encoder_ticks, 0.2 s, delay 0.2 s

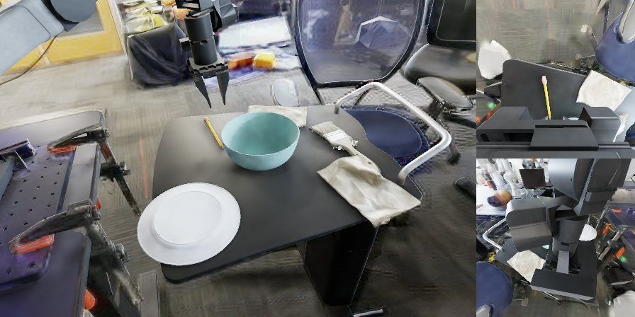R joints 29 159 139 -66 0 -59, 465 216 88, 7 3 -100, 100 -4 6, 33. Camera 338 -426 422, 20 76 -62, 95 -31 -7
2381,3856,3629,1298,2052,1381,33

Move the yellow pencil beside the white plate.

2395,3904,3648,1272,2052,1356,33
